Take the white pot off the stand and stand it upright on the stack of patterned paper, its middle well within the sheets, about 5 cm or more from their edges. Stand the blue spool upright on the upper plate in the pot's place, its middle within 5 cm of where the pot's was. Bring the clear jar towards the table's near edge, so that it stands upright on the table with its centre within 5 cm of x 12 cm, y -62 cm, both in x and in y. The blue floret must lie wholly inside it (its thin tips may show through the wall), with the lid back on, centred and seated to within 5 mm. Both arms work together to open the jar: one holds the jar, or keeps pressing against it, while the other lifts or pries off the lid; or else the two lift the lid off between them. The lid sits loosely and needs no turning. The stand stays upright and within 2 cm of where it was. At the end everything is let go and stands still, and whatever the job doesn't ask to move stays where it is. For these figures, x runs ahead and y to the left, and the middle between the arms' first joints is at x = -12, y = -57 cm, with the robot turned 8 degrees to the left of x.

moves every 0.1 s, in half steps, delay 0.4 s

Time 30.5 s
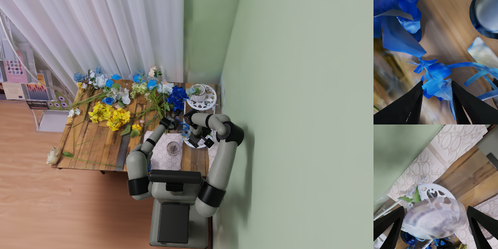C562 R528778372538592503434530431088e542671332 L483837430524586544582505444038e438767338

hold
hold
hold
hold
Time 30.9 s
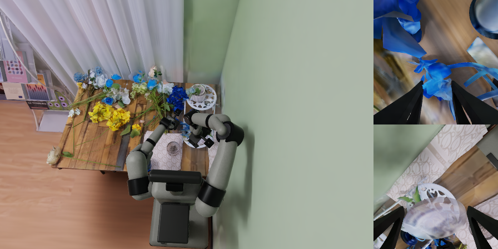C562 R528778372538592503434530431088e542671332 L483837430524586544582505444038e438767338

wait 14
L492480484
L484458471
L474432454499508502488
L467412447496514505488
L470428422493526510488
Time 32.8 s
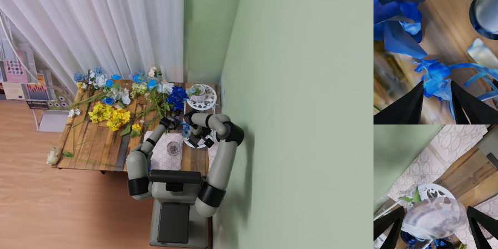C562 R528778372538592503434530431088e542671332 L482835429525586544582505443035e435767337

L481452400491536513490
L490474387485542514490
L488482393487542515490
L489480399489542515490
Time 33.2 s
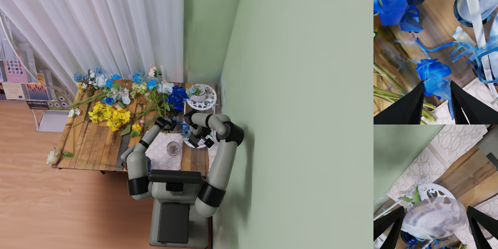C562 R528778372538592503434530431088e542671332 L478821418527588539576506435035e423765333

L490478397489544515490
L490478411491538513490e459418505
L491478427495534511490
L496482468499518504490
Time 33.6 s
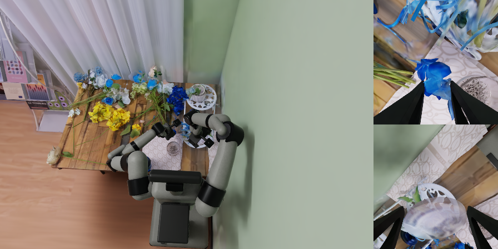C562 R528778372538592503434530431088e542671332 L478818393528594519551502414035e409754330

L500486500503506500490
L499492512
L499492512
L498492513
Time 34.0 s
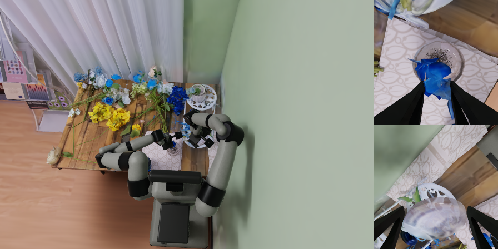C562 R528778372538592503434530431088e542671332 L477816375524597505530498405035e403742330

L501492513
L500494510
L501496506
hold
